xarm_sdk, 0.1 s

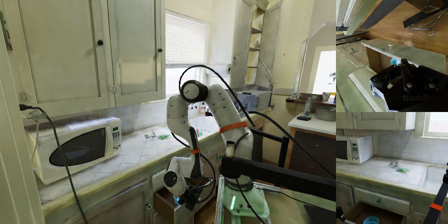R 249 -37 -170, -12 -63 -77, 32 71 -63, 0. Camera 48 813 581, 36 -90 -24, -93 -37 0
arm.set_servo_cartesian([248.8, -37.0, -170.2, -140.9, 7.0, 161.0])
arm.set_gripper_position(0)

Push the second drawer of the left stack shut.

arm.set_servo_cartesian([213.3, -40.5, -217.3, -129.0, 9.4, 166.2])
arm.set_gripper_position(4)
